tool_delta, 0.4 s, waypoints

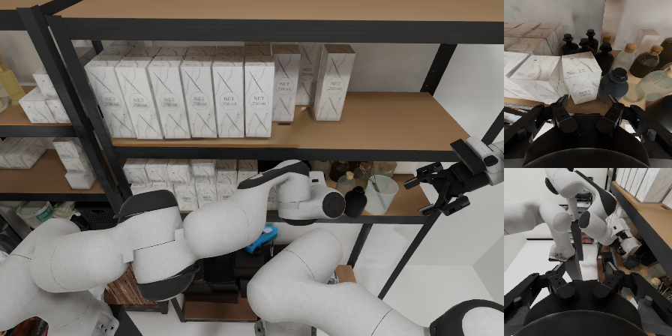R 425 548 502, -77 64 0, 1 1 100, 85. L 184 781 735, -10 66 74, 99 1 12, 77. Camera 869, 0 66 75, 100 0 0

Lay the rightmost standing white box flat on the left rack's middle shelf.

R500500500500500500500 L501487498499502499508
